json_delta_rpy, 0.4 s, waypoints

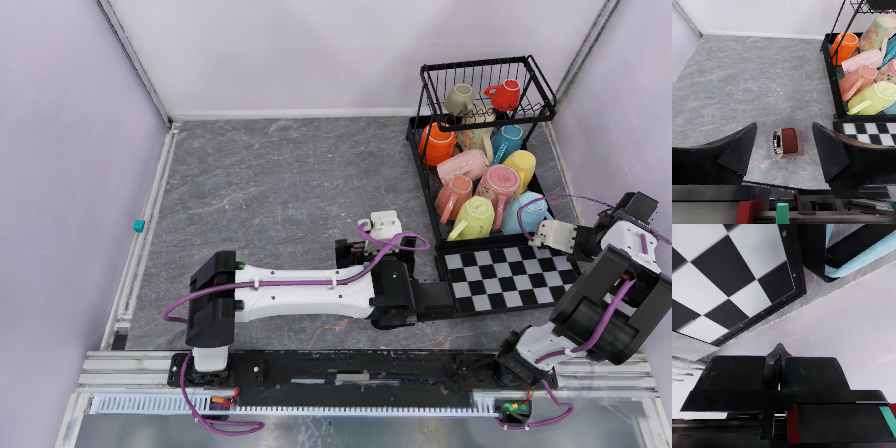R 244 -533 84, 35 -17 -92, 89 -24 38, 0. L 189 -18 222, 94 12 -33, 12 -99 -2, 87. Camera -171 20 942, 50 3 -87, 1 -100 -3

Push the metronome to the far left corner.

{"right": {"position": {"x": -4.2, "y": -4.0, "z": -12.0}, "rotation": {"roll": 0.4, "pitch": 1.4, "yaw": -0.5}}, "left": {"position": {"x": 0.0, "y": 0.3, "z": 0.6}, "rotation": {"roll": 0.1, "pitch": -0.1, "yaw": 0.0}}}
